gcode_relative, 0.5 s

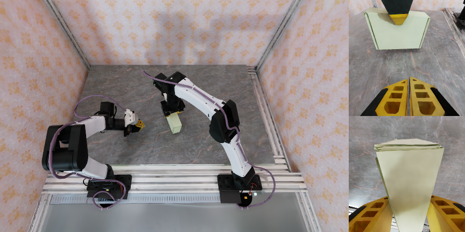R 317 11 117, 1 4 -100, 36 -93 -3, 41. L 262 163 88, 17 -88 -44, -98 -18 -1, 0. Camera -111 2 851, 49 0 -87, 0 -100 0

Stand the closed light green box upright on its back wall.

T1 G91 G1 X-0.2 Y-0.2 Z-0.5 A0.0 B0.0 C0.1 S39.3
